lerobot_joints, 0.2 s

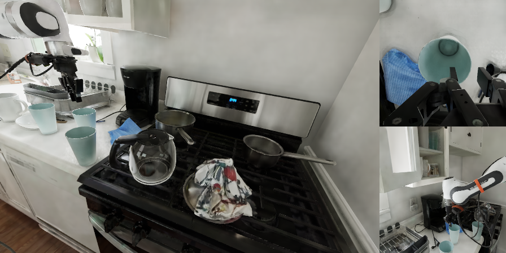R joints 3 -5 17 -125 -7 119 23, 491 158 180, 3 -11 -99, -2 99 -11, 34. Camera 149 -575 423, 81 40 -44, 49 -87 11
{"j1.pos": 3.4, "j2.pos": -5.0, "j3.pos": 17.1, "j4.pos": -124.6, "j5.pos": -6.9, "j6.pos": 119.1, "j7.pos": 23.4, "grip.pos": 38}

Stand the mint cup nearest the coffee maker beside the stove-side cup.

{"j1.pos": 3.8, "j2.pos": -1.6, "j3.pos": 17.7, "j4.pos": -121.0, "j5.pos": -7.5, "j6.pos": 116.7, "j7.pos": 25.4, "grip.pos": 38}
